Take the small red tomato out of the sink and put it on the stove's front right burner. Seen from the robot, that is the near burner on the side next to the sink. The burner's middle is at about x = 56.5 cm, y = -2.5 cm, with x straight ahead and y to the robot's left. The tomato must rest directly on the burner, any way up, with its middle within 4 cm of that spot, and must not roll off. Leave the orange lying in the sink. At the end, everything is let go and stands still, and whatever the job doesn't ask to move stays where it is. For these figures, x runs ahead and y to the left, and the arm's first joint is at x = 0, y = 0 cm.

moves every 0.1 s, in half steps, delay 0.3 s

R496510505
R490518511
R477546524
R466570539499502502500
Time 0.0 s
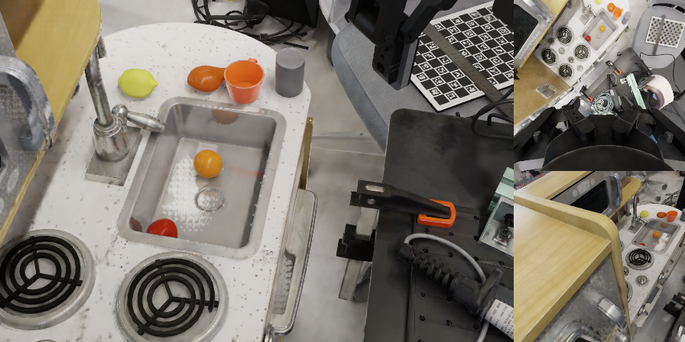C553 R528574332500600500583500556085

R450606558496504503500
R437634572495506506500
R427656582491508509492
R420670588489510513492
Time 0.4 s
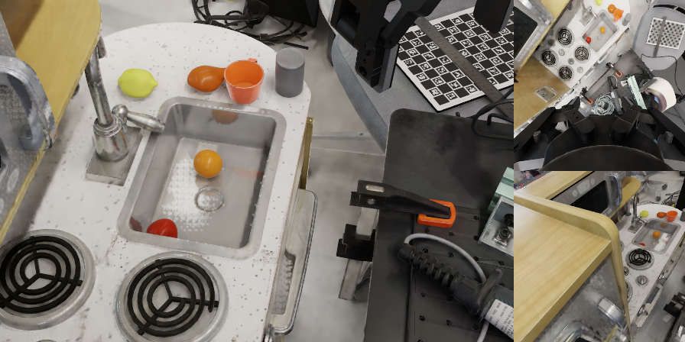C553 R525578334500600500583500556085

R417680589486510515487
R415684588485512517487
R415686588484514519489
R414688585483516521491
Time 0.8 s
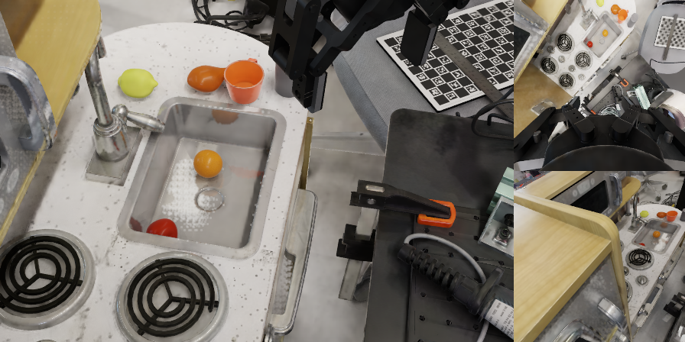C553 R516595344496600497584505553082

R415688583483516521491
R416690582483516521492
R415690579483514521493
R415692574484514519494
